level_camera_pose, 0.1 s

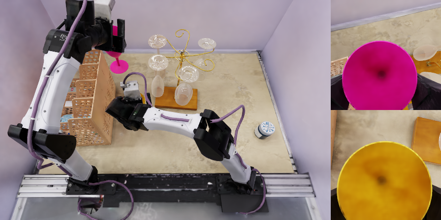R -118 749 429, -2 54 84, 99 -10 9, 86. L -186 487 551, 21 52 83, 97 -1 -24, 82. Camera 859, 0 88 48, 100 0 0
R471687357498554584599490509086 L453622388521552583597499476082

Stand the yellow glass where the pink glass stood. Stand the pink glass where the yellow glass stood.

R468683358495551586600498508087 L453622388521552583597499476065
